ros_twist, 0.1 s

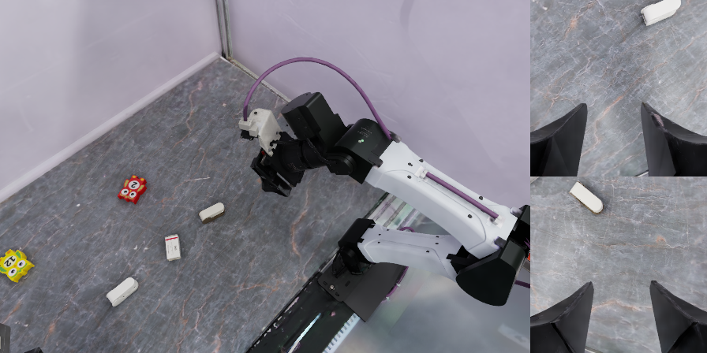R 237 -257 190, 65 27 -71, 40 -92 0, 54. L 237 252 182, 62 -30 -72, -41 -91 3, 50. Camera -1 8 805, 34 -36 -87, -72 -70 1

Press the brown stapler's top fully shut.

right_twist: {linear: {x: 0.000, y: 0.000, z: 0.000}, angular: {x: 0.00, y: 0.00, z: 0.00}}
right_gripper: {position: 0.055}
left_twist: {linear: {x: -0.001, y: -0.006, z: -0.001}, angular: {x: 0.00, y: 0.00, z: 0.00}}
left_gripper: {position: 0.051}
